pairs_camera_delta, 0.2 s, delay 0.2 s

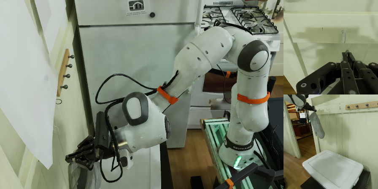R -237 212 931, -92 33 20, -7 -65 76, 8. Camera 1460, 0 -76 -65

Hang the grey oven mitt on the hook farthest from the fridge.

position x=-20 y=-8 z=-8 rotation rx=+0.3 ry=-0.9 rz=+1.9 grip=-8
